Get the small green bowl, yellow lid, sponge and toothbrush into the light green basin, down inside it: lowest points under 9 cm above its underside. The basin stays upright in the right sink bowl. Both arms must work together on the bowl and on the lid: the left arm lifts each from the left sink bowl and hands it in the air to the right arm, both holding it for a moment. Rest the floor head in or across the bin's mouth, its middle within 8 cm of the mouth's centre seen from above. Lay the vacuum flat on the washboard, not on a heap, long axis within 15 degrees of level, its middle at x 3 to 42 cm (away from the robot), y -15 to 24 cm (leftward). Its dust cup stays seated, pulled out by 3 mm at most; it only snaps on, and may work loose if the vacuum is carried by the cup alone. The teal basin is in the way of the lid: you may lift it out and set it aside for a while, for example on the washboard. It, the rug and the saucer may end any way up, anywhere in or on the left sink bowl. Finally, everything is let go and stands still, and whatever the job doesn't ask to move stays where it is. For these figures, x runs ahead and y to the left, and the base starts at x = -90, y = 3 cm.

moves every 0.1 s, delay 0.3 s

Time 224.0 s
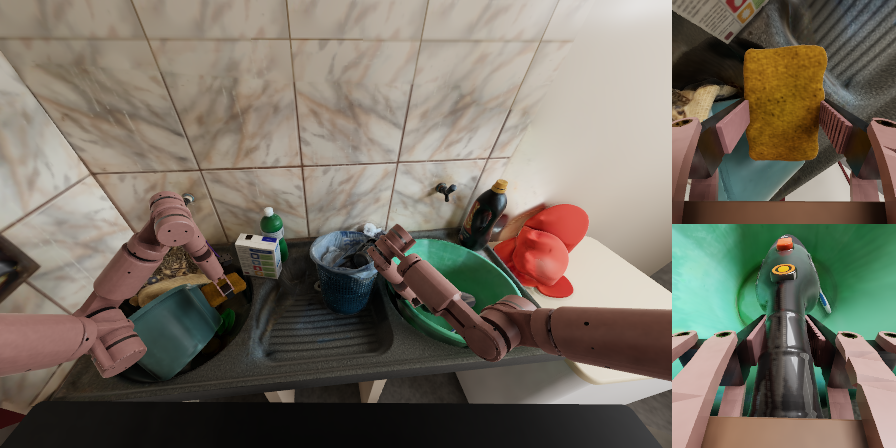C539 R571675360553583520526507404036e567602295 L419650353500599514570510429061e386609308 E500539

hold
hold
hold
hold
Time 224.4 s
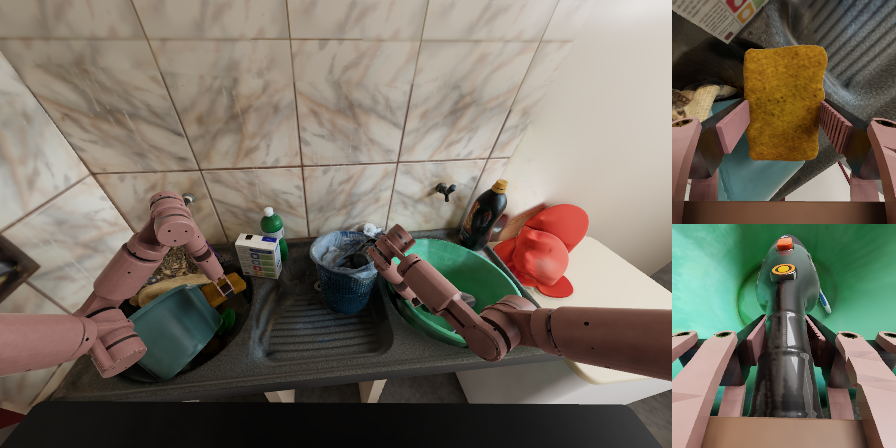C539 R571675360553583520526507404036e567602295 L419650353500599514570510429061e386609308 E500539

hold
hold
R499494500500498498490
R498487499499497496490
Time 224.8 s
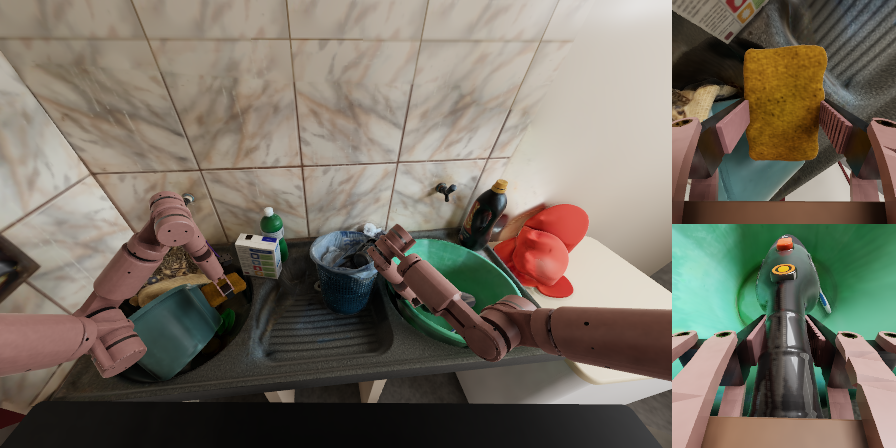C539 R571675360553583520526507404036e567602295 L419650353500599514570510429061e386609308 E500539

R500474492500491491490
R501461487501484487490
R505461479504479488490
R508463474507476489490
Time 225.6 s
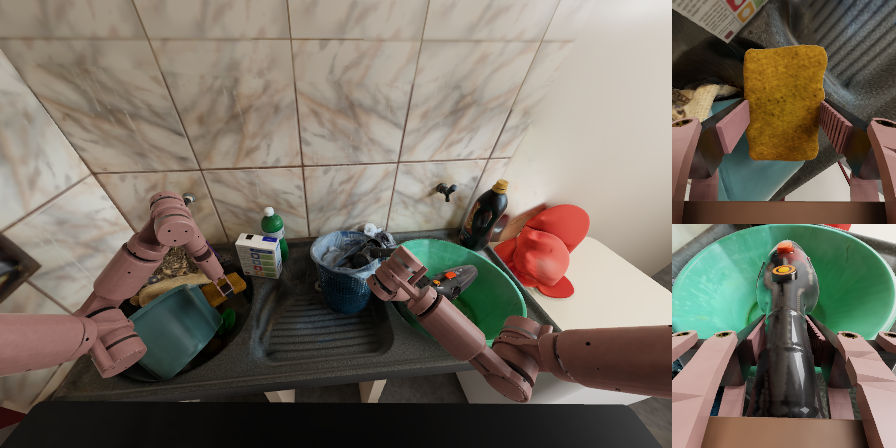C539 R574655348557568545561501421036e578615283 L419650353500599514570510429061e386609308 E500539

R507473475506477497490e542509484
R506479480505482497490e531506483
R503488485503489499490
R502492492501493499490
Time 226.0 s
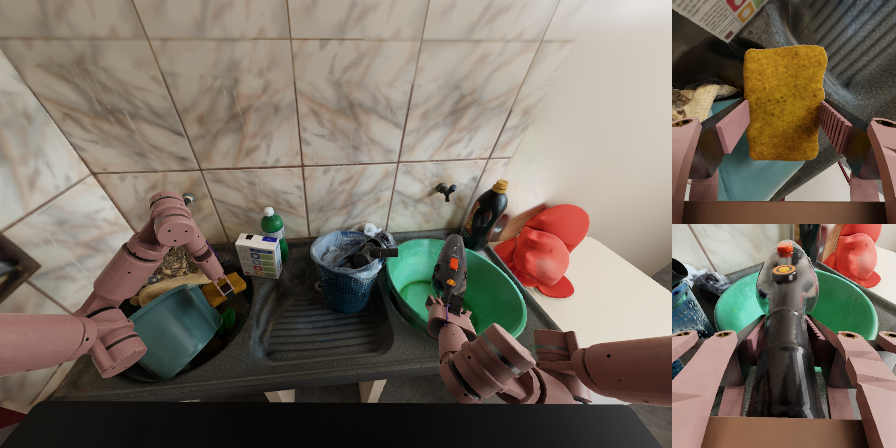C539 R578641335539556573587502452036e600623277 L419650353500599514570510429061e386609308 E500539

R501496497501496499490
Re503502495
Re500502495
hold
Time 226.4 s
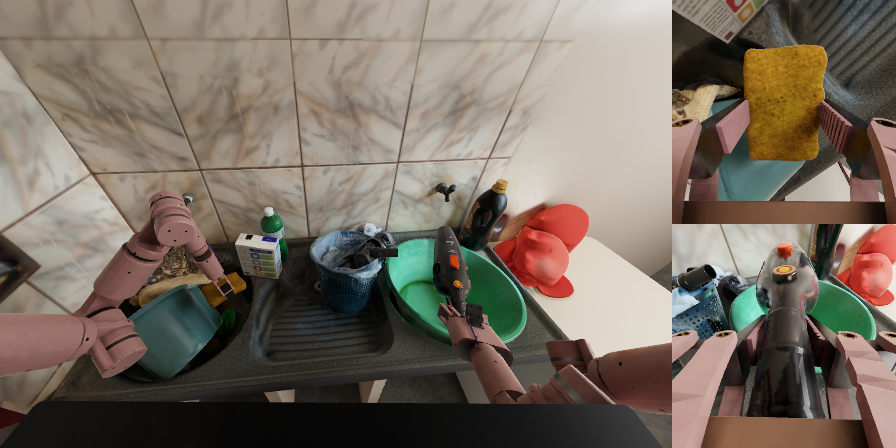C539 R579634329525552582595500470036e609624272 L419650353500599514570510429061e386609308 E500539

hold
hold
R498496496503498500490
R496493492505496500490
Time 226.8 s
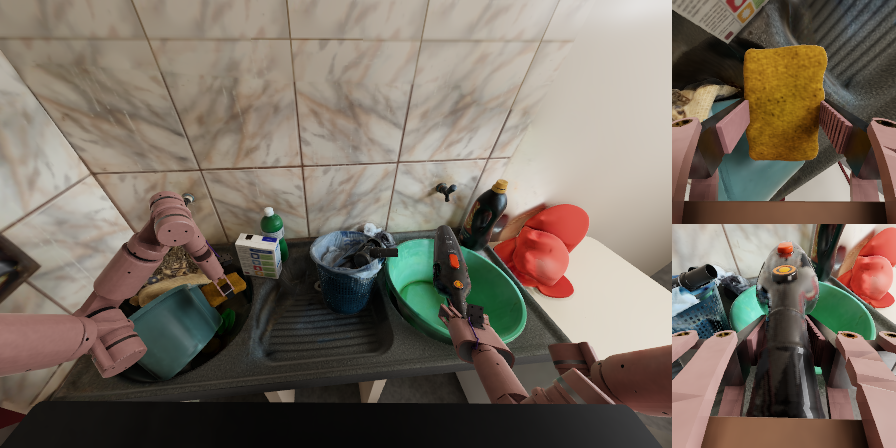C539 R579634329525551582596500471036e611624271 L419650353500599514570510429061e386609308 E500539

R490487484511489499490
R484481477516483498490
R477483471516475497490
R473483471516471498490
R470492475510467498490
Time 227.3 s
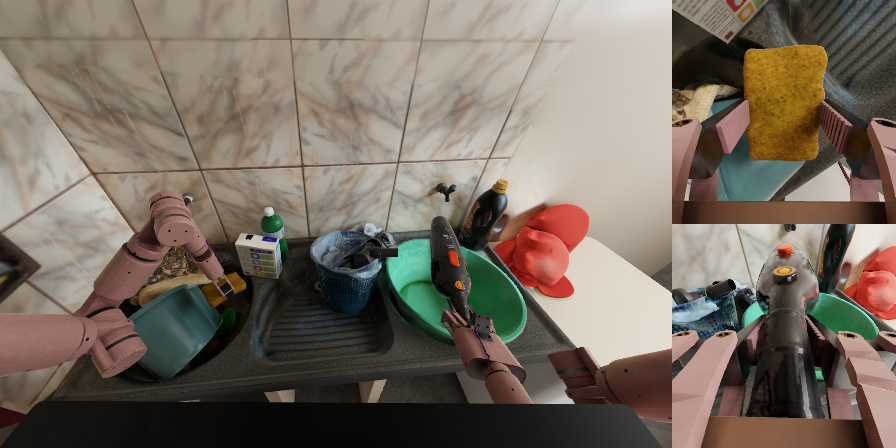C539 R576629325515539591598503482036e616624269 L419650353500599514570510429061e386609308 E500539

R468499480505465498490e552464536
R468507488500465497490e547449552
R469514494496465496490
R469522504495466494490
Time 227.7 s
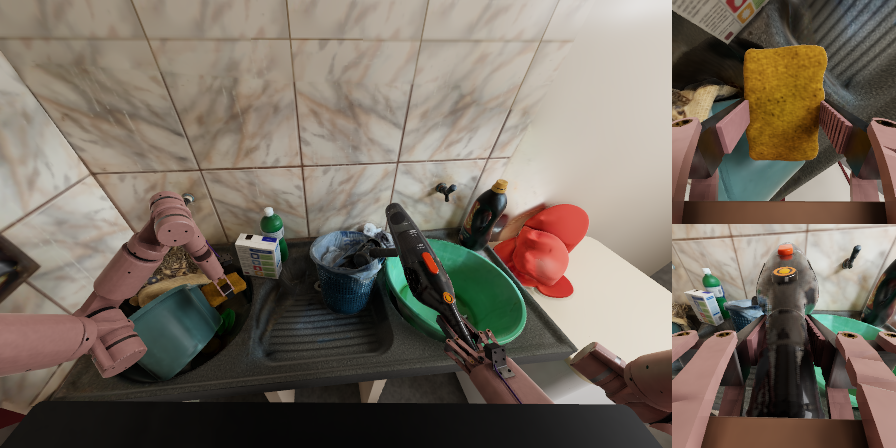C539 R563624314472522594596501529036e634616274 L419650353500599514570510429061e386609308 E500539

R469530513495467492490
R473538528496474491490
R478543538496480490490
R478546535496484491490
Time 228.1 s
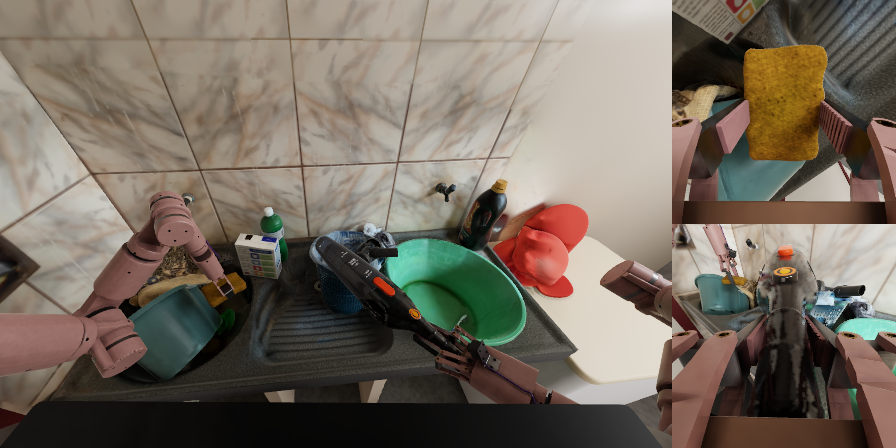C539 R550631311433529569572501569036e649591296 L419650353500599514570510429061e386609308 E500539

R482546532498488492490e484498510
R485547526498492494490e486516504
R489547521498496496490
R491546514498500497490
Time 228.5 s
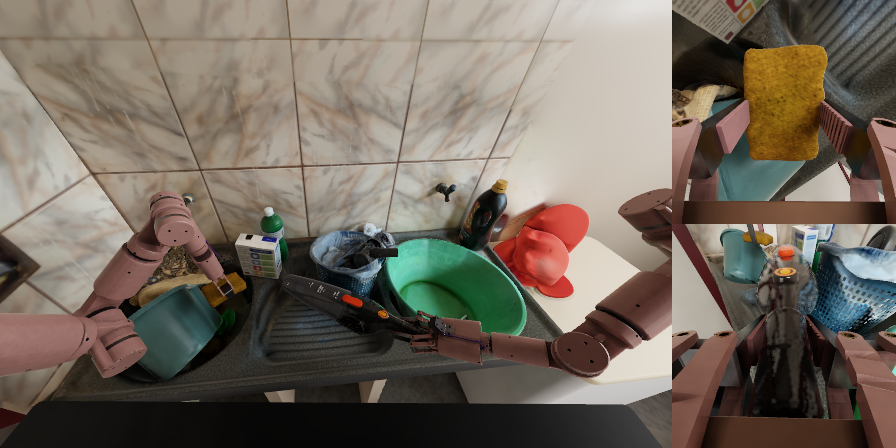C539 R540650324420544540545501589036e645567311 L419650353500599514570510429061e386609308 E500539

R493543510499501497490
R495533507
R496526505500501499490e497525490
R499517503e500518491
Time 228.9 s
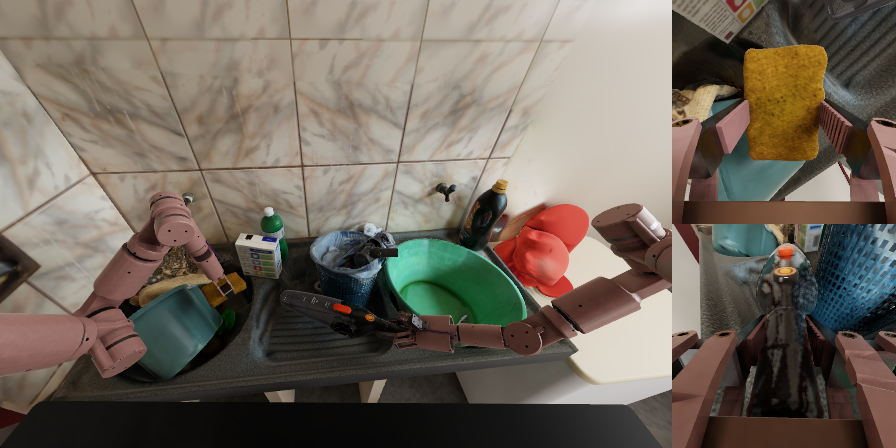C539 R535673333421552532539502592036e638577312 L419650353500599514570510429061e386609308 E500539

R500510501
R499507501
R499505501
R499503501
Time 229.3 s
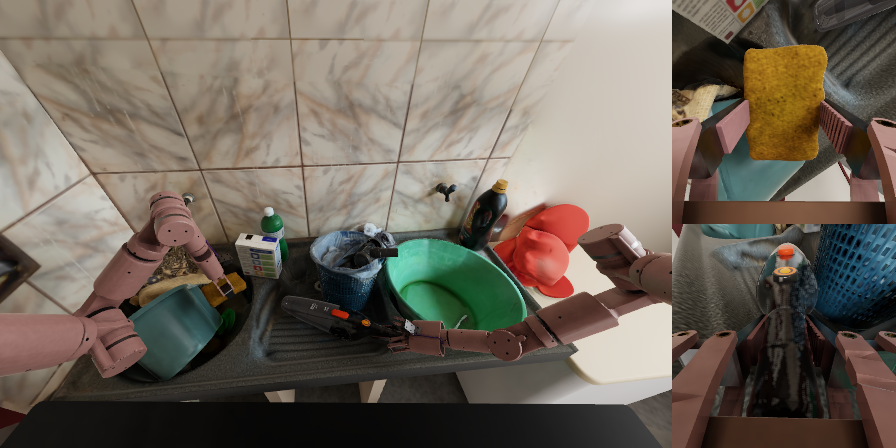C539 R534682335422553533539502592036e636585309 L419650353500599514570510429061e386609308 E500539

hold
hold
hold
hold
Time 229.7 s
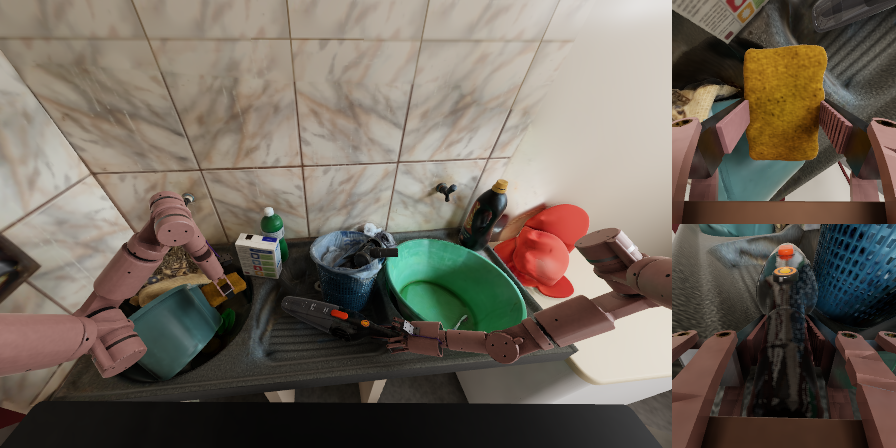C539 R533684336422553533539502592036e636587308 L419650353500599514570510429061e386609308 E500539

R500500500500500500530
R500500500500500500530
R500499500500500500526 L501500500
R501500499500500500508
Le494497503
Le492496503
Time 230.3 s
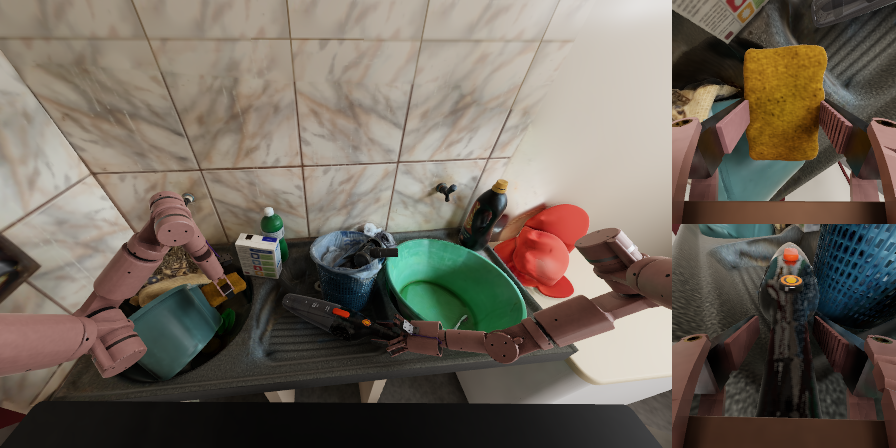C539 R533683336421552533540502592056e636587308 L419650353500599514570510429061e386609308 E500539

R501495500
R502489499
R504474499 L506499499501502498500
R505462498 L510497499501504496500
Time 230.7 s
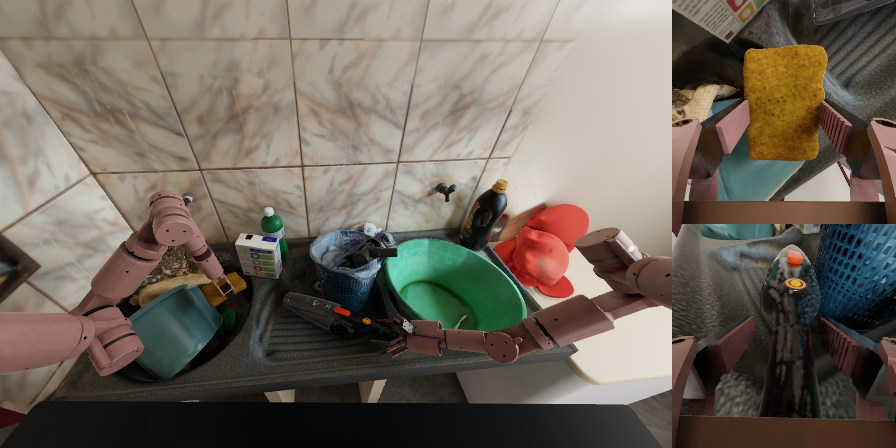C539 R532682336421552533539502592064e636586309 L419650353500599514570509429061e385608308 E500539

R504450498499501500500 L522493499503508493500
R503444497 L533491499505511490500
R494444501492505503500e507454506 L545488497507514486500
R486447505483509505500e501456505 L554484496508517483500
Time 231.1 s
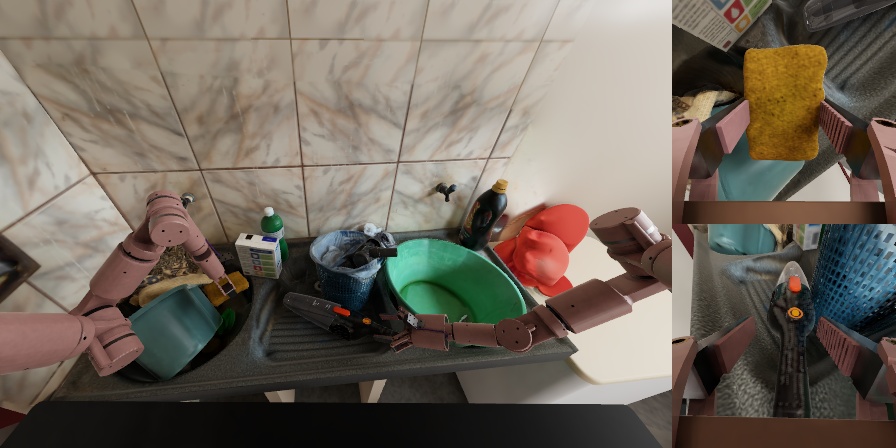C539 R533669335421552533540502592064e638575312 L423648354505599516567508426061e385608308 E500539

R481456509479512506500 L556484495508518482500e496507492
R475459510477513507500 L557484495509519481500e495508490
R473461510475514507500 L554485495508519483500
R473461512473515507500 L554485494508518483500
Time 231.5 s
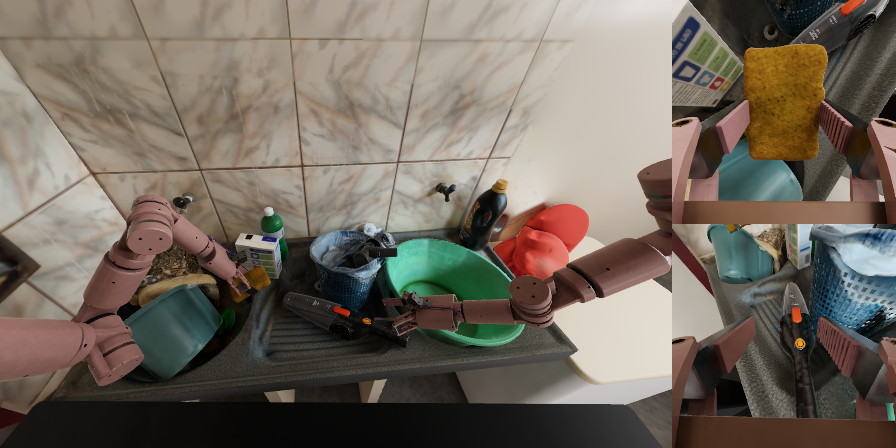C540 R531648335422554531548521585064e639555316 L444642352532592522549504413061e386611305 E500539

R472460511473515508500 L550485495507516484500
R472460511474515508500 L543488495505514486500
R474464510475514507500 L535490496504511489500
R477468509478512505500 L528492496503508491500
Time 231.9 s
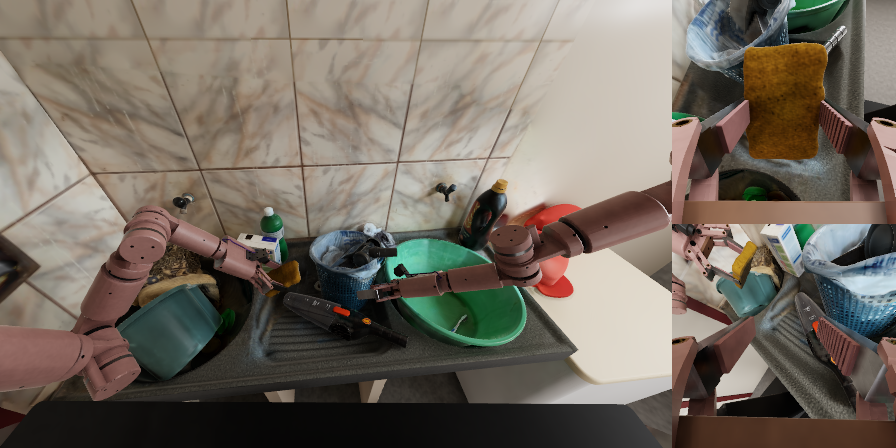C540 R519631339422556526560557556064e629537318 L468634350561577520523507403061e386614301 E500539

R483475507484509504500 L518495496502506494500
R486480506487508504500 L511498497501504497500
R491488504491505502500 L505499498
R495493503495503501500 L501500498
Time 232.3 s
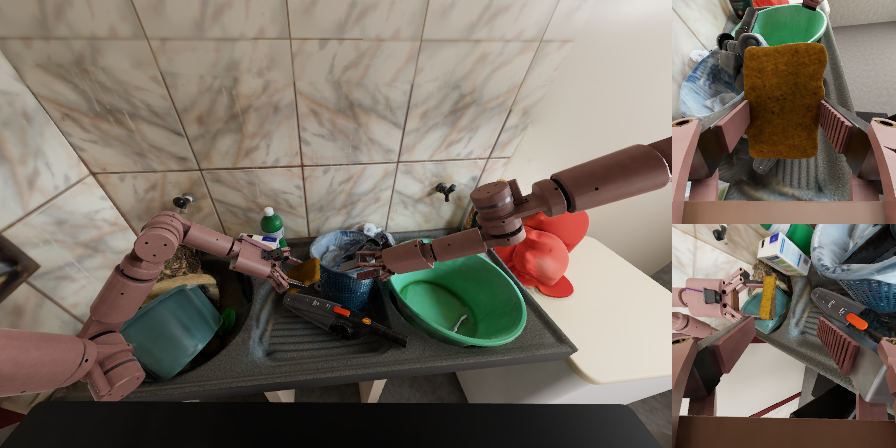C540 R509617342420557521560578518064e619521316 L482630349575565514509511401061e388616299 E500539

R498497501 L500500498
L501500498
Re496498499 L501500498
Re496498499 L500501498
